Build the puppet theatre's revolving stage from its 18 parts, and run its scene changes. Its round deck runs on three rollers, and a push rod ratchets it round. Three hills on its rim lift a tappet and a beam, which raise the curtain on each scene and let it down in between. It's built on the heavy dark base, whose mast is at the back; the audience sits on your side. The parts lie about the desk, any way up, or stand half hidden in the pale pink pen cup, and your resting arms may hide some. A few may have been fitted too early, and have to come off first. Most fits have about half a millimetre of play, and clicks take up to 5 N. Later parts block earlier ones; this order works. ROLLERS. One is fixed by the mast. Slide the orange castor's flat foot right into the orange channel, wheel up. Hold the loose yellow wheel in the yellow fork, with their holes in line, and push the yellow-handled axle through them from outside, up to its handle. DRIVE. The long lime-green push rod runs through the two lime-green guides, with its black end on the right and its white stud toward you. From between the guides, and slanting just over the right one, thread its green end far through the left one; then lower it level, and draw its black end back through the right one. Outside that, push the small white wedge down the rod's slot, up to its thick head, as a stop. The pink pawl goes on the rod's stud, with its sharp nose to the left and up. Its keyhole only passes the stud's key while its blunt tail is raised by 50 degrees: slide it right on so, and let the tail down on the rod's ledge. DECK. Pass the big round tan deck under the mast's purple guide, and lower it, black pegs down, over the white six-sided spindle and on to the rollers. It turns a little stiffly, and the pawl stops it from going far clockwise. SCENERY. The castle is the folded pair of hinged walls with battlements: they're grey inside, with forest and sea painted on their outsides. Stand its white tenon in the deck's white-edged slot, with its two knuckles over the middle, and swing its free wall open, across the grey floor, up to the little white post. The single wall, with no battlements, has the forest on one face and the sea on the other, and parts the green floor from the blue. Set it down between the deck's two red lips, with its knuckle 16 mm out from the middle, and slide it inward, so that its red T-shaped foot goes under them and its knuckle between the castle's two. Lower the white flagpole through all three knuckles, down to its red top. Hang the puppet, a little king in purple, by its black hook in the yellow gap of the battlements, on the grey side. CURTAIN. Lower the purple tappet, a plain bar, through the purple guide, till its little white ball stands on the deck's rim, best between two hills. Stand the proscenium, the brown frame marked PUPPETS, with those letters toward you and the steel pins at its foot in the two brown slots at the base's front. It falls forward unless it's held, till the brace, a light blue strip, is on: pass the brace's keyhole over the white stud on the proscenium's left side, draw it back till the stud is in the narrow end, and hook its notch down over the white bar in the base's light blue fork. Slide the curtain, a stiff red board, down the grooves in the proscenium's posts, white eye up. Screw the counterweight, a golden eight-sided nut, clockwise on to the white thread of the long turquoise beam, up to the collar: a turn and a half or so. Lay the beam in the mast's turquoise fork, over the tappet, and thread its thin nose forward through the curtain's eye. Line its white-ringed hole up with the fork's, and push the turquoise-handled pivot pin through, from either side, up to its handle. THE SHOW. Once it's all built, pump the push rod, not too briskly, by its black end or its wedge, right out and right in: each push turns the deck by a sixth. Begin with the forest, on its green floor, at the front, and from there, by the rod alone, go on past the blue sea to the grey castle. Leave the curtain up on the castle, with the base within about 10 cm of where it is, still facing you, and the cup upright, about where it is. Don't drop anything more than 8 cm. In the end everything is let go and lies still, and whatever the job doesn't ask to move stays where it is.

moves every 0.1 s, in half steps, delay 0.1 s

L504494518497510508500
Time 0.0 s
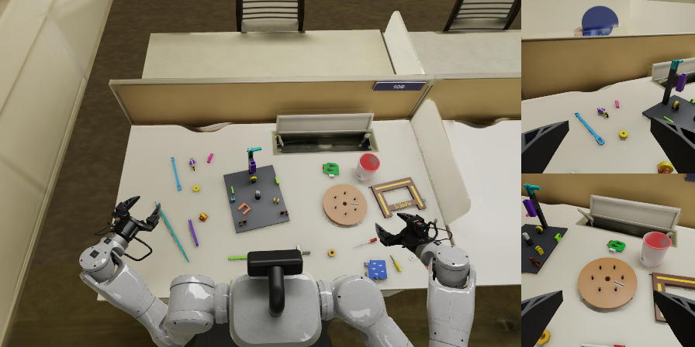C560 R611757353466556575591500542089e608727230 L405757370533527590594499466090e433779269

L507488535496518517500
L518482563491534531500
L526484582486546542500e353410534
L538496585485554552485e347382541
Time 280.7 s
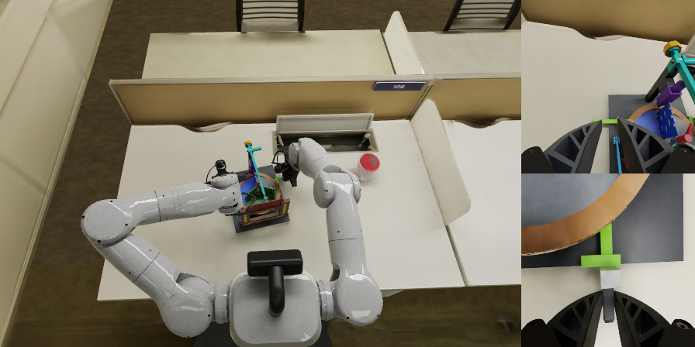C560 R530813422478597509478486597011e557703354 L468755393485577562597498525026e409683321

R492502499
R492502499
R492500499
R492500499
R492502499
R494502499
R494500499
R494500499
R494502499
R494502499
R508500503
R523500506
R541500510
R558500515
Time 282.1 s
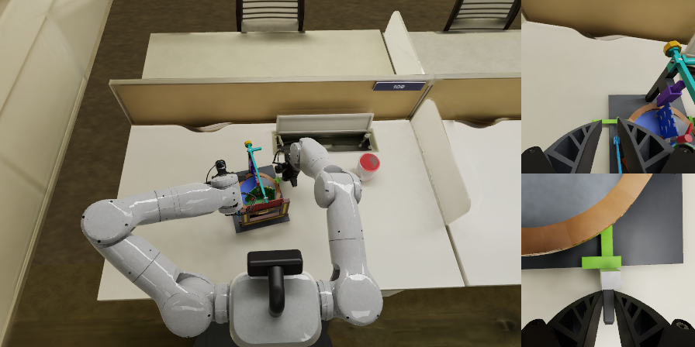C560 R530813422474596508477486596011e558703354 L468755393485577562597498525026e409683321

R574500519501504492500
R585502522503504490500
R574502521503504492500
R564502518501504494500
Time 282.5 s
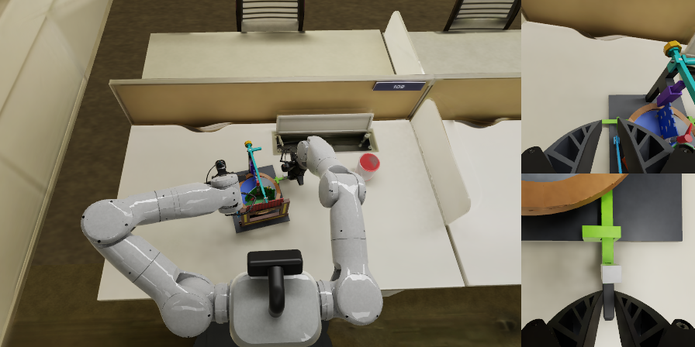C560 R538813424474596507477487596011e561705355 L468755393485577562597498525026e409683321

R554502515501504494500
R548502513503504492500
R539502510503504492500
R537502510503504494500
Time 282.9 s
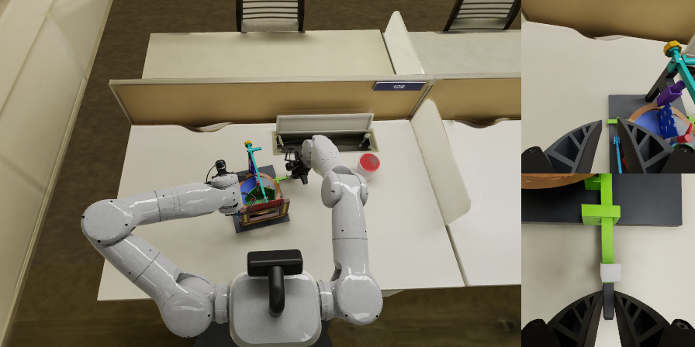C560 R541813425474596507477487596011e563706355 L468755393485577562597498525026e409683321

R537502510503504494500
R535502511503504492500
R535502511503504492500
R535502509503504492500
R533502509503504492500
R533502509501504494500
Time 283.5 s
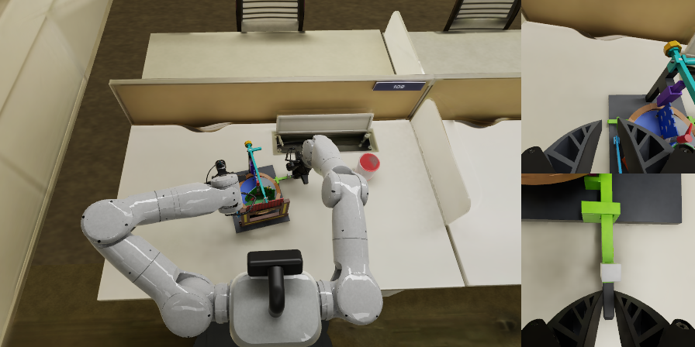C560 R541813425474596507477486596011e563706355 L468755393485577562597498525026e409683321

R533502509501504494500
R533502509503504494500
R531502509503504494500
R531502509501504492500
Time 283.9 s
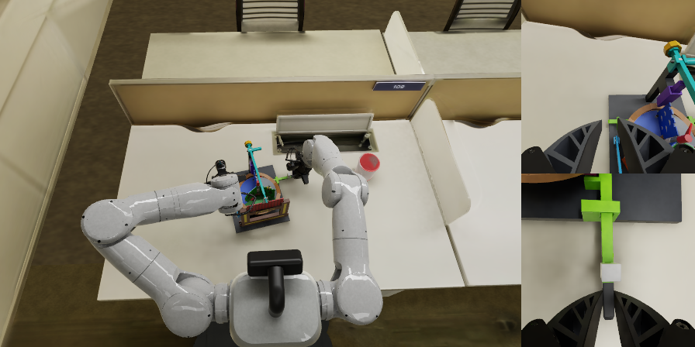C560 R542813425474596507477486596011e563706355 L468755393485577562597498525026e409683321

R531502509501504492500
R531502509503504494500
R529502507503504494500
R527502507501504494500
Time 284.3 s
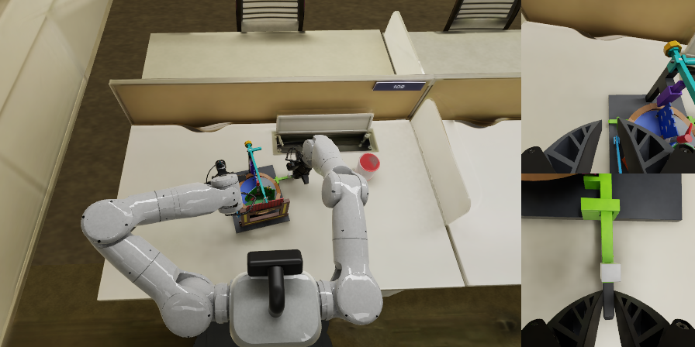C560 R542813425475596507477486596011e563706355 L468755393485577562597498525026e409683321

R527502507501502494500
R527502507501502494500
R527502507501504494500
R525502508501504494500
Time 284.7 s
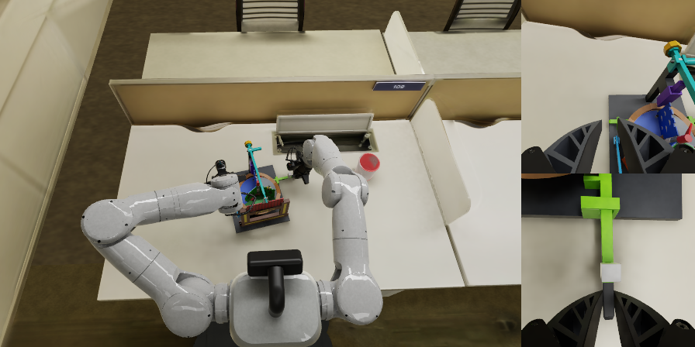C560 R542813425475597507477487596011e563706355 L468755393485577562597498525026e409683321

R525502508501504494500
R525502508502502496500
R523502506
R523502506504502496500
R523502506503504494500
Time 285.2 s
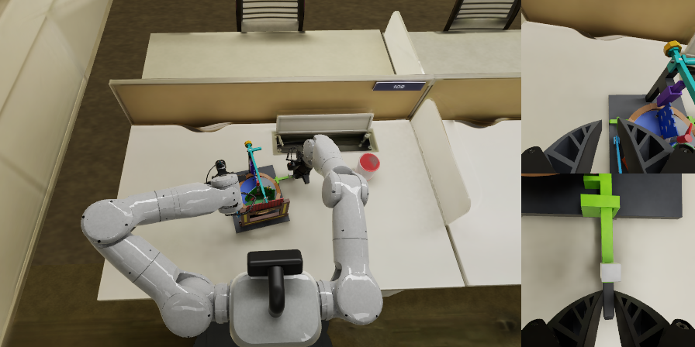C560 R543813425475597508477486596011e563706355 L468755393485577562597498525026e409683321

R523502506501504494500
R523502506
R523502506
R523502506
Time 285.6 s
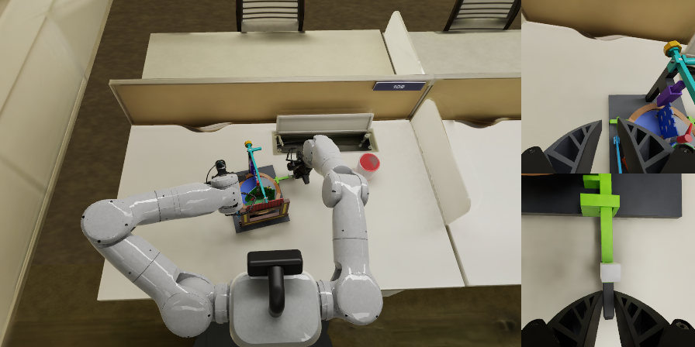C560 R543813425475597508477486596011e563706355 L468755393485577562597498525026e409683321

R523502506
R521502506
R521502506
R521502506498502496500
R519500506496502496500
R515500505494502497500
R508500503492500497500
R502500500492500499500
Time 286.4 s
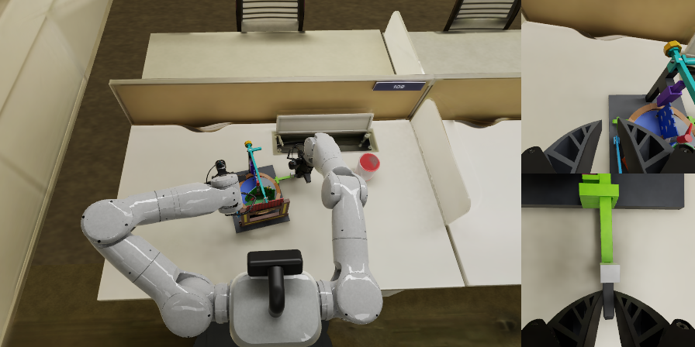C560 R545813426477597503477491597011e563710355 L468755393485577562597498525026e409683321

R498500500492500499500
R502500500
R508500501
R510500503
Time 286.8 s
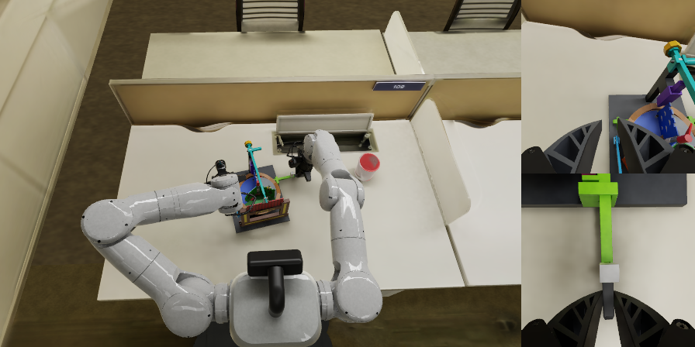C560 R545813426478597500477495597011e563714355 L468755393485577562597498525026e409683321

R514500503
R510500503
R508500501
R506500501
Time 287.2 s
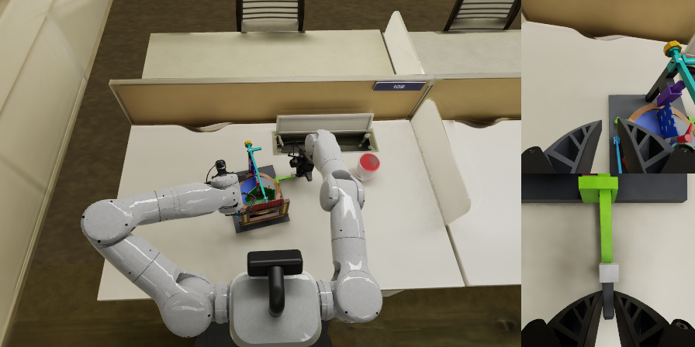C560 R546813426478597500477495597010e563714355 L468755393485577562597498525026e409683321

R506500501
R506500501
R506500501
R506500501
R504500502
R506500501
R506500501
R506498501
R506498501
R506500501
R494500499
R483500496
R473500493
R465500491
